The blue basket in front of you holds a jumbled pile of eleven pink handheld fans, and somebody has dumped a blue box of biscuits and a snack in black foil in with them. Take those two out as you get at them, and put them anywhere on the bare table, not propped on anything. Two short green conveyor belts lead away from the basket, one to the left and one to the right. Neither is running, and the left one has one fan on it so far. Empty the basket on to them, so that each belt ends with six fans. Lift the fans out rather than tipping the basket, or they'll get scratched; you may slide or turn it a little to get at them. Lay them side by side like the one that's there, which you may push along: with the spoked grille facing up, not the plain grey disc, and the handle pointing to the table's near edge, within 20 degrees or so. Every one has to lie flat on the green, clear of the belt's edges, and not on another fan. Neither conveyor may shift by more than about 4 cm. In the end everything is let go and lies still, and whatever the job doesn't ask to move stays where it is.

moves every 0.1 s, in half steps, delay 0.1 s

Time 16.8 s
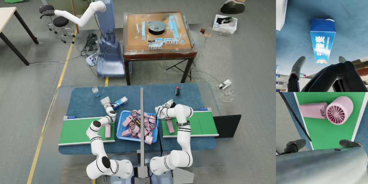C557 R570803390546579459504544590075e566701345 L432824425551579533443503582076e426737335

R455508436460462504507
R455512436462464504506
R459508434462464504507
R459504430462464506506
R457494432462464508506
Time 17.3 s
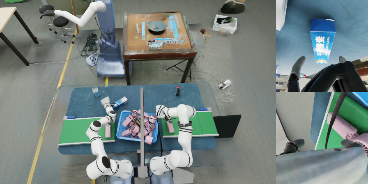C557 R560805374562562452475573564081e569696343 L432824425551579533443503582076e426737335

R459486432462464508505
R457470436461466510506
R457458438461466510506
R451448442461466512505
R447444441461466512500
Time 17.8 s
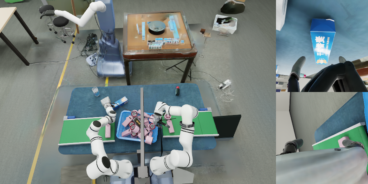C557 R549797355576549459453587516086e571696343 L432824425551579533443503582076e426737335

R441448443461466514500
R439452443461464516500
R433468443463462516500
R429484443463462514500
R427508443463462514500
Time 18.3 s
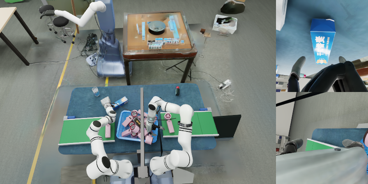C557 R535788343582548468444579475086e567702345 L432824425551579533443503582076e426737335

R427524444465462514500
R432538449469466513500
R434546451473468511500
R448544460480474507500
R459536468484480505500
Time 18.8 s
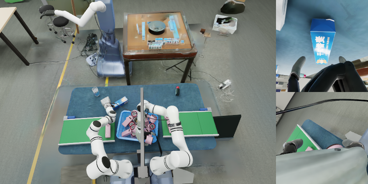C557 R519796331584551482450561439086e551717349 L432824425551579533443503582076e426737335

R479518485492490504500
R492504492
hold
hold
hold
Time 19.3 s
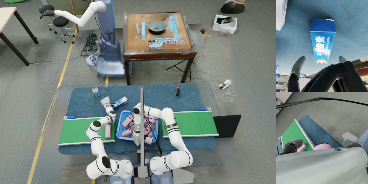C557 R515799328584551485453557432087e545723348 L432824425551579533443503582076e426737335

hold
R502518510
R507536520
R511548527
R513550527
R513544521
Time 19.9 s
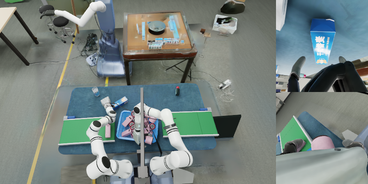C557 R516808333584553485453557433087e543728348 L432824425551579533443503582076e426737335

R511536517
R506520508500500498460
R504506500500500498460
R502500498500500498460
R500500498500500498460
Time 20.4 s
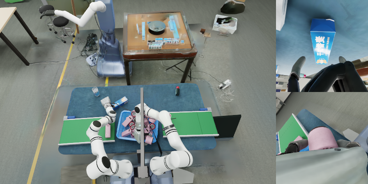C557 R517812336584552485453557433061e542732347 L432824425551579533443503582076e426737335

R500500500498500500460
R502500500498500500460
R500484498
R500466498
R500444500
